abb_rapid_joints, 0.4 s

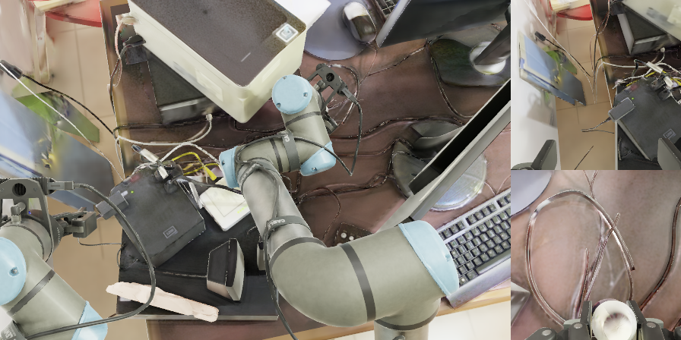R joints -74 -120 -99 -41 70 64, 698 -236 75, 26 -31 -91, -77 -64 0, 34. L joints -45 -53 -109 -85 72 41, 370 261 444, 50 3 -87, 1 -100 -3, 87. Camera 82 -57 1462, 33 -1 -94, -4 -100 0
T_ROB_R: MoveAbsJ [-73.7,-120.1,-99.0,-40.6,69.6,64.3], vmax, fine, tool0;
T_ROB_R: g_MoveTo 33.8;
T_ROB_L: MoveAbsJ [-45.1,-52.8,-109.3,-85.4,72.3,40.8], vmax, fine, tool0;
T_ROB_L: g_MoveTo 87.1;

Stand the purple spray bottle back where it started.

T_ROB_R: MoveAbsJ [-73.7,-120.5,-99.2,-40.0,69.6,64.3], vmax, fine, tool0;
T_ROB_R: g_MoveTo 0.0;
